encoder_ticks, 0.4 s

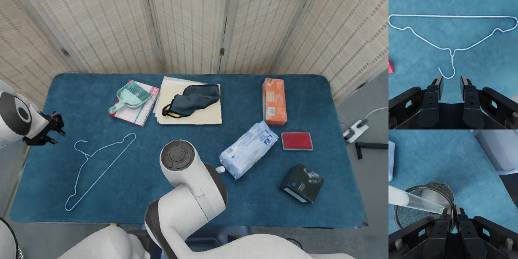R joints 16 -20 37 -159 19 141 116, 241 33 145, 0 -1 -100, -83 56 0, 5. L joints 39 -8 -5 -143 -1 135 113, 376 505 192, 0 0 -100, -84 54 0, 28. Camera 119 -10 873, 41 3 -91, 5 -100 -2
2226,1823,2466,234,2260,3656,3362,5,2492,1952,1994,419,2033,3582,3330,28

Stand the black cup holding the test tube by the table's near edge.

2315,1801,2529,165,2349,3708,3423,0,2492,1952,1994,419,2033,3582,3330,28
